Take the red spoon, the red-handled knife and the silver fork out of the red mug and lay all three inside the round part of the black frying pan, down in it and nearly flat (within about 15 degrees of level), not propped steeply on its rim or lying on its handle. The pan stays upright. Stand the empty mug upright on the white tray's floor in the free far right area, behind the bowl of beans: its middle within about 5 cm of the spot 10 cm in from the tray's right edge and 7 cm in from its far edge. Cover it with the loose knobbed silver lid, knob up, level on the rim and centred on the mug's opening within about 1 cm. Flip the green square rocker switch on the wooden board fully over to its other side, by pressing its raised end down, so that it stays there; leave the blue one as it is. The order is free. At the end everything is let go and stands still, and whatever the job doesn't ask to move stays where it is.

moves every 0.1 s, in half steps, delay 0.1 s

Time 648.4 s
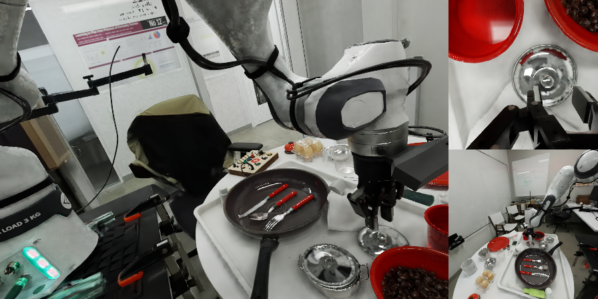C519 R553598344500600499408500462040e468455327

hold
hold
R496498502
R496496502
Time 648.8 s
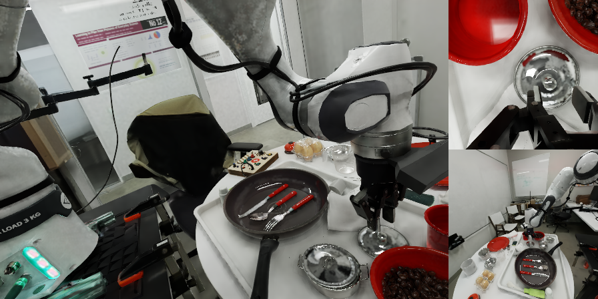C519 R554599344500600500408500461040e468456326

R497498500
hold
hold
hold
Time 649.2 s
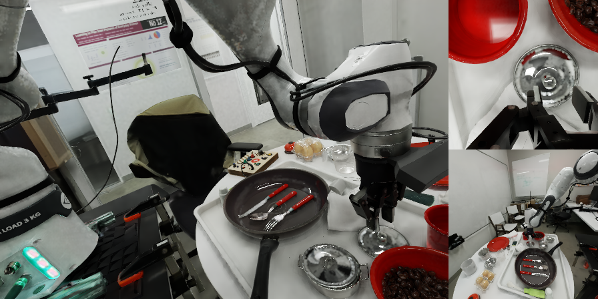C519 R554599344499600500408500461040e469456326

R500518500
R503540500
R503554500
R507562501
R510554501
R513544501
